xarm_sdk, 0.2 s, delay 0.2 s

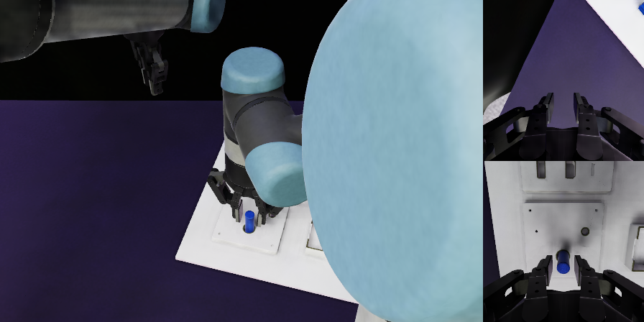R 366 -19 56, 0 0 -100, -27 -96 0, 29. L 620 158 128, 0 0 -100, -87 -49 0, 26. Camera -115 -3 713, 67 0 -74, -1 -100 0
right.set_servo_cartesian([365.6, -19.4, 56.4, -179.9, 0.2, -15.7])
right.set_gripper_position(285)
left.set_servo_cartesian([620.4, 158.2, 128.5, -179.9, 0.1, -60.8])
left.set_gripper_position(260)

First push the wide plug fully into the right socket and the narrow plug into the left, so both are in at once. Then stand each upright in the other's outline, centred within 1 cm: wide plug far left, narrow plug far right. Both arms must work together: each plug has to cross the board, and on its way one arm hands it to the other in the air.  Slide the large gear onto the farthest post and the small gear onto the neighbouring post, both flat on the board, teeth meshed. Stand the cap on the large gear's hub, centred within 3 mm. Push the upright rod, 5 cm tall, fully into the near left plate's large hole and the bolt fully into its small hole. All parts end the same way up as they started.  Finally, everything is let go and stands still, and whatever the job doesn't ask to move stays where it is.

right.set_servo_cartesian([365.3, -18.6, 72.5, -179.9, 0.5, -15.6])
right.set_gripper_position(286)
left.set_gripper_position(262)
